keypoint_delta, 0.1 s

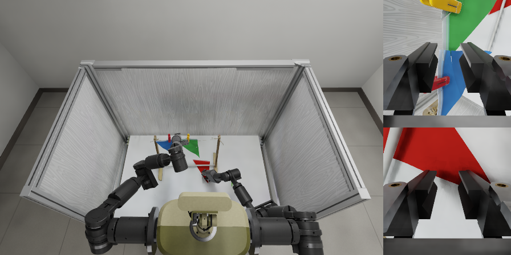R 76 1518 584, -32 88 36, 59 48 -65, 24. L -87 1063 618, -1 81 58, 13 58 -80, 24. Camera 1543, -1 83 56, 100 1 0

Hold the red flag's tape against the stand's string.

R491501487499498504503502497 L499502500502503496501498504
